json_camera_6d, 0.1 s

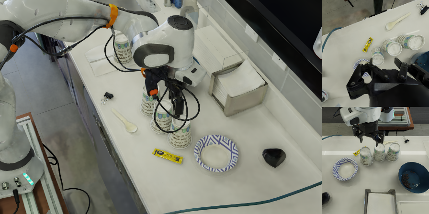R 44 2 1295, -3 67 74, -16 -73 66, 77. Camera 1158, 2 -64 -77
{"arm": {"position": [0.044, 0.002, 1.295], "rotation": [-0.986, 0.102, -0.130, -0.163, -0.735, 0.659], "gripper": 0.077}}

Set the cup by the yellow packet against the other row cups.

{"arm": {"position": [0.064, 0.004, 1.292], "rotation": [-0.988, 0.105, -0.115, -0.155, -0.756, 0.636], "gripper": 0.077}}
